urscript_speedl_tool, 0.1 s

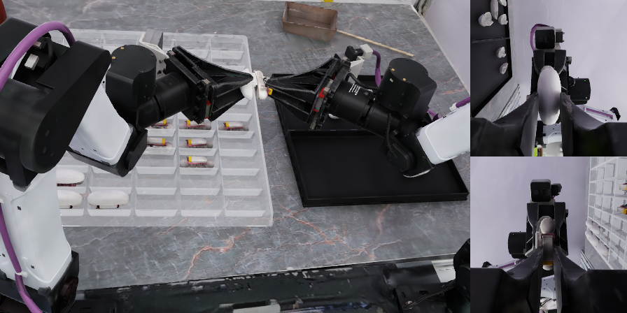R 147 535 586, -89 3 46, 1 100 -3, 13. L 92 533 581, 75 2 66, 1 -100 2, 22. Camera 713, 12 77 63, 99 -16 0

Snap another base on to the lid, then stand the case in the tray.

speedl(in_tool([-0.002, -0.010, -0.003, 0.06, -0.02, -0.02]), a=5) # right
rq_move(255) # right
speedl(in_tool([-0.006, -0.009, -0.004, 0.04, -0.03, -0.02]), a=5) # left
rq_move(255) # left
